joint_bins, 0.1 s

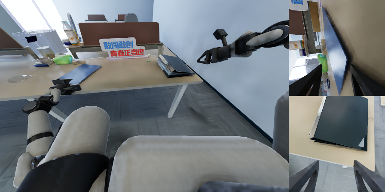R joints -46 91 -25 -123 96 39 2, 547 -281 190, 74 27 -61, 34 -94 0, 54. L joints 10 45 46 -91 -38 -34 -30, 530 577 31, 96 6 -28, -28 -1 -96, 46. Torso joints 409. Base. Camera 64 62 383, 69 0 -72, 0 -100 0

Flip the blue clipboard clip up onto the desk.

128 128 128 128 128 128 128 157 125 128 124 129 126 130 129 129 128 128 128 128
